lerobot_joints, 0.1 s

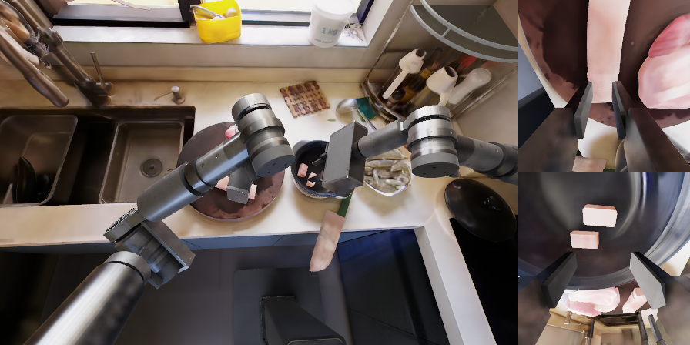R joints -16 83 12 -88 -109 -77 6, 494 -26 93, 12 35 -93, -95 31 0, 48. L joints -133 -94 145 -99 -37 125 -146, 459 174 101, 2 5 -100, 96 -26 1, 17. Camera 249 172 654, 40 -6 -92, -4 -100 5
{"right_j1.pos": -16.5, "right_j2.pos": 82.8, "right_j3.pos": 11.7, "right_j4.pos": -88.4, "right_j5.pos": -109.3, "right_j6.pos": -77.3, "right_j7.pos": 6.3, "right_grip.pos": 60, "left_j1.pos": -133.5, "left_j2.pos": -94.1, "left_j3.pos": 145.4, "left_j4.pos": -99.4, "left_j5.pos": -37.5, "left_j6.pos": 125.2, "left_j7.pos": -145.7, "left_grip.pos": 21}

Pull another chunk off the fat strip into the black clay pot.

{"right_j1.pos": -13.6, "right_j2.pos": 85.1, "right_j3.pos": 13.5, "right_j4.pos": -87.5, "right_j5.pos": -107.2, "right_j6.pos": -79.8, "right_j7.pos": 7.0, "right_grip.pos": 66, "left_j1.pos": -133.5, "left_j2.pos": -94.1, "left_j3.pos": 145.4, "left_j4.pos": -99.4, "left_j5.pos": -37.5, "left_j6.pos": 125.2, "left_j7.pos": -145.7, "left_grip.pos": 20}
